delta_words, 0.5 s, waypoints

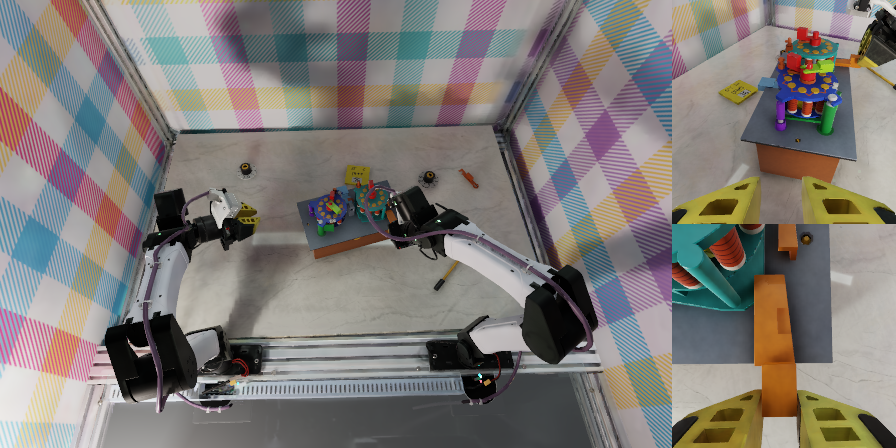R 161 839 456, -14 86 49, 96 -2 29, 16. L -199 747 446, 83 31 46, 49 -1 -87, 20. Camera 959, -1 87 49, 100 1 0

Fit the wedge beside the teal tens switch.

R left 2 up 1 away 8 tipright 1 close 16 L close 1
